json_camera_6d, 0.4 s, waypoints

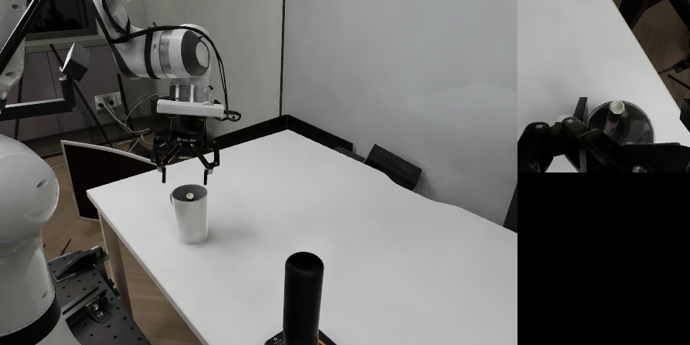R -166 28 938, -5 100 0, -99 -5 -14, 84. Camera 630, 0 -88 -47
{"arm": {"position": [-0.166, 0.028, 0.938], "rotation": [0.140, 0.009, -0.990, -0.989, -0.054, -0.140], "gripper": 0.084}}

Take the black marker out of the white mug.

{"arm": {"position": [-0.153, 0.046, 0.954], "rotation": [0.114, -0.027, -0.993, -0.993, -0.014, -0.114], "gripper": 0.084}}
